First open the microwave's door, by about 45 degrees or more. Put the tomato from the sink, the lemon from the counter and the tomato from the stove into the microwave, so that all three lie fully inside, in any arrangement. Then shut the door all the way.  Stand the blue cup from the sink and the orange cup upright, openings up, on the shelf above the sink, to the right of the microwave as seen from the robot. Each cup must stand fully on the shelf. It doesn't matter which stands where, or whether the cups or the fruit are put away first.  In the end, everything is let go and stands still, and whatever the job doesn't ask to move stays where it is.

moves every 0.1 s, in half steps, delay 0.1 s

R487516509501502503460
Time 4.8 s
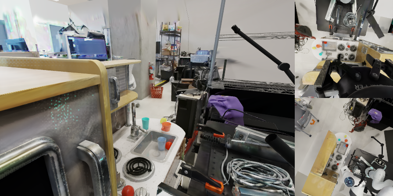C517 R520471353499600496468496405088e634407314

R474534519504502506460
R457554531505504509462
R449570538507504510472
R450572543507506510480
R451574546507506510490
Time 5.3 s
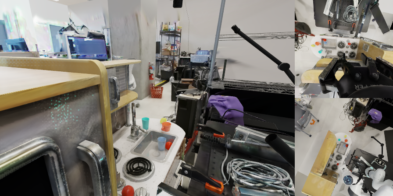C517 R514477356495600498467496406054e631407315

R450572547508506510500
R450572547508506510500
R449572549508506510500
R449574549508508510500
R449572549508508510500
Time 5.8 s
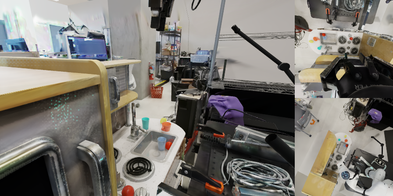C517 R503490363488599501465497406048e622405318

R449574549510508511500
R449574549510508511500
R450572547508508510500
R448572547508508510500
R447572548508508510500
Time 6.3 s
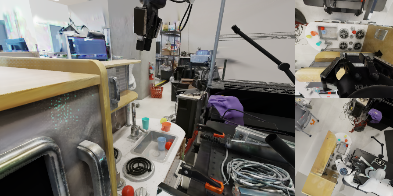C517 R493504370480598506463498407048e612405322

R447572548508508510500
R450570547508508510500
R453564545507506508500
R458554538507506508500
R463542534506506507500
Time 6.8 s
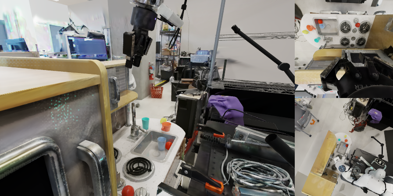C517 R483518378474596511460499408048e600407328

R472524527505504504500
R476518524503504503500
R478514523503504503500
R481514522505504504500
R482516520503504503500
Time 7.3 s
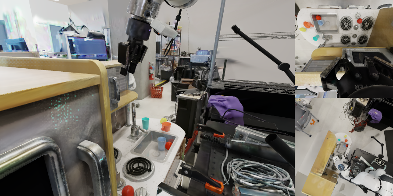C517 R479522380471595512459499409048e594409331

R485516519503504503500
R485514519
R485514519
R485512518504504502500
R489508515
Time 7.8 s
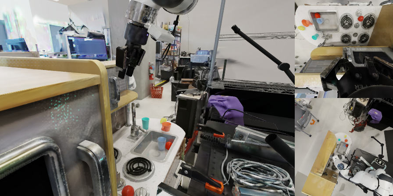C517 R477525382470594513458499409048e591410332

R492504512
R496500509
R498498510
R498498508
R498500505
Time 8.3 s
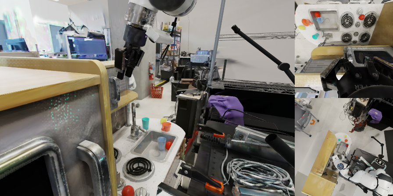C517 R476525383470594514457500409048e590410333

hold
hold
hold
hold
hold
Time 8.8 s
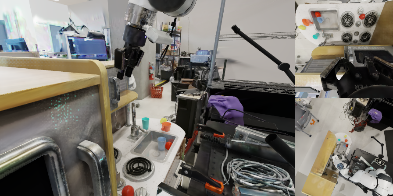C517 R476526384470594515457500410048e589411333

hold
R486512507
R469526515
R458536520
R451542526
R454538523
R460530521
R474518514
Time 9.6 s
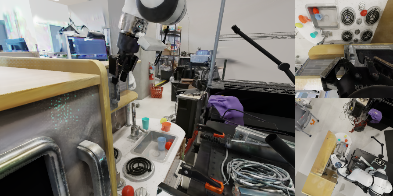C517 R470531387470594515457500410048e583414336

R485506509
R497498503
R503494499
R505494498500498500460
R505496498500498500460
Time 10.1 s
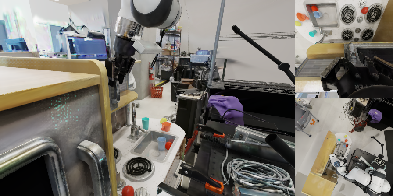C517 R467533388470594515457500410047e579416338

R505496498500498500460
R505496498500498500464
R505496498500498500472
R505496498500498500477
R505496498500498500477
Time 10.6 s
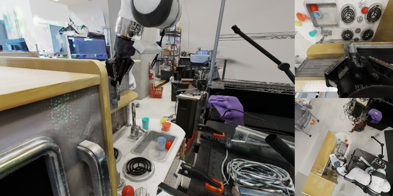C517 R467533388470594515457500410023e580416338

R505496498500498500477
R505496498
R505496498
R505496498
R505496498
R518496489500504500490
R531496481500510500490
R553496465500524500490
R572496449498534499490
R564496452498532499490
R567496445497536497490
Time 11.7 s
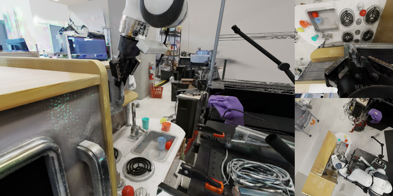C517 R473533384471594517449500414023e583413335

R568496439494538493490
R558496445494534493490
R560496437492538490490
R560494431492542490490
R550494439492536490490
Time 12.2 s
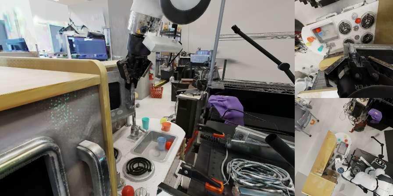C517 R484533375478596518434499425023e591410330

R549494432492540490490
R548494428492542490490
R540494437493538492490
R539494430491540491490
R538494423489542491490
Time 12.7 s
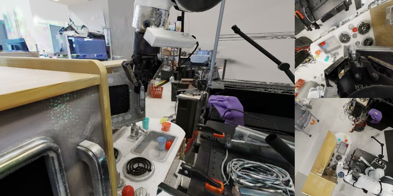C517 R492533363487598516420499440023e598408327

R531494433491538491490
R530494424488540492490
R529494417485544493490
R524494428487540494490
R521494420489542495490
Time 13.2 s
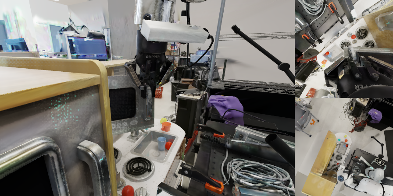C517 R499533348494599511409499459023e602407324

R518494413489544495490
R514494421491542496490
R511492417493542497490
R508492420497542497490
R504492429497538497490
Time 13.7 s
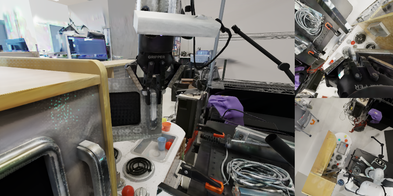C517 R501533335498600508403499477023e604406322

R501492435499536497490
R501492445499532497490
R500492452499528497490
R499492458497526497490
R501492465497524497490
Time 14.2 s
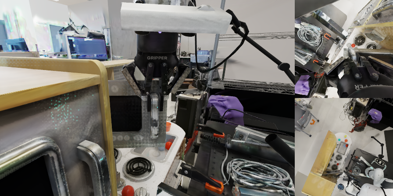C517 R501533326498600508401499490023e604406320

R502492468497522497490
R501492470497522497490
R502494477498518495490
R502494486498514495490
R501494494500510496490
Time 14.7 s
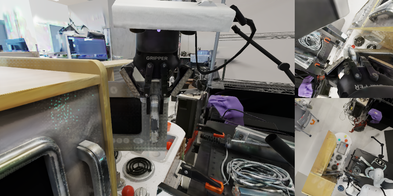C517 R501533323498600507400498495023e604406320

R501492498500508496490
R501492498500508496523
R501492498500508496523
R501492498500508496523
R498492499500508496516
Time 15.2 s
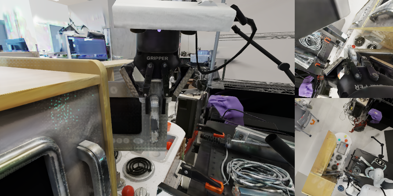C517 R502533323499600507400499495034e604406320

R495494498499508497508
R493498497498506499500
R493502497
R495504496
R497506497
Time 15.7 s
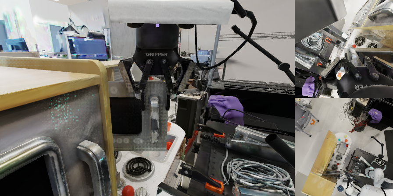C517 R502531323500600507400500498046e604406320

R497506497
R496506498
R497504501
R497502501
hold
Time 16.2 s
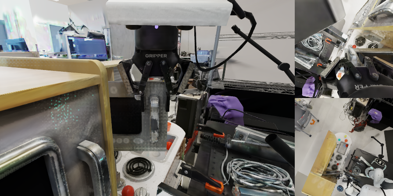C517 R501532323500600507400500499046e604406320

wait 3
R500474500
R500446500
R503402503500496500500
R509364509497494501500
R519382531493478506500
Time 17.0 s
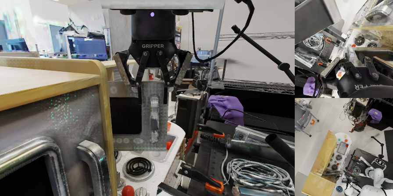C517 R500526323501600507400501499046e606406320

R529416553488462508500
R540460571484452510500
R546490578482448510500
R547504576483446512500
R541506574484446517500
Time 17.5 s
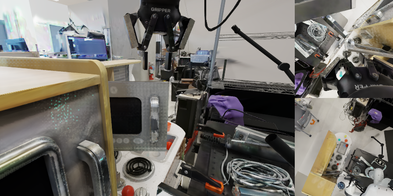C517 R503512333497600497403496477046e617405321

R538506575486444520500
R539506577487444523500
R538516581495458515500
R535528582501470507500
R531538580508480502500
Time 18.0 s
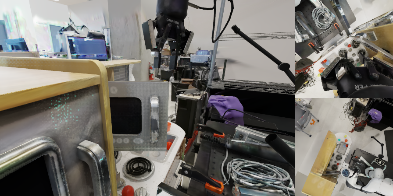C517 R510514350491599486415485449046e621405325

R522534563509486500500
R518546567519496493500
R517554574524506487500
R516556576527510484500
R514562581531516481532
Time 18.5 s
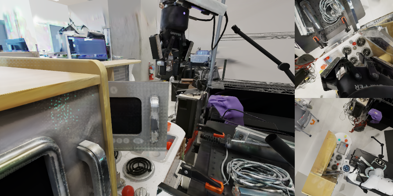C517 R514521360496599491416491447046e618405326

R510564584533520480532
R505554575530520483530
R503556576532520484521
R503558580534522483512
R502552573531518485500
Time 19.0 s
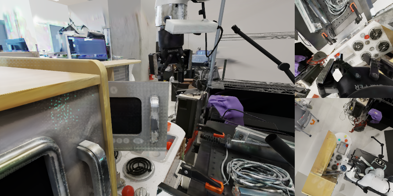C517 R517531372508599507410510458076e607406328

R501556575532518488500
R502558578532520488500
R503554576531518490500
R500558577532518493500
R498560581531518494500
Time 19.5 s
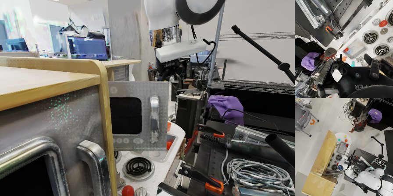C517 R520541385520595523407525474077e595409331

R499562583533518495500
R498566587532518497500
R497568589530518501500
R495568588531518503500
R493554567523512502500
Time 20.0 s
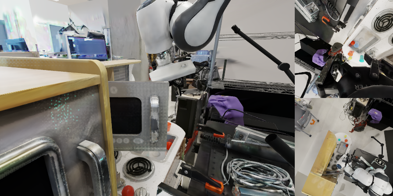C517 R521551399527589537406532492077e583414335

R492554567523512504500
R488554569523512506500
R490560579527512508500
R492552565523508508500
R491558564523508508500
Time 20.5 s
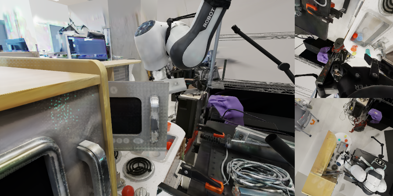C517 R521560412530583547405530508077e572421339

R489560568524508511500
R488564574525510513500
R490556561519508511500
R491558564519508511500
R489560568520508514500
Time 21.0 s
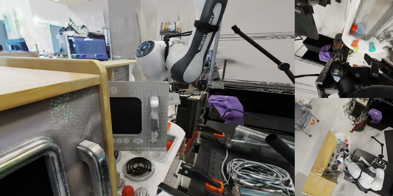C517 R522570425530577556405522521077e561431342

R488566574524508515500
R490558559518504513500
R490566559517504510500
R490570559517504512500
R492576567518504513500
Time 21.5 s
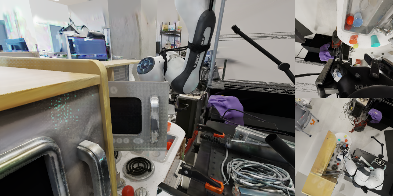C517 R521578436529572563405512530077e553441344

R493568554515502511500
R496576551511500509500
R496578542507500508500
R498578539506498507500
R499574535505498504500
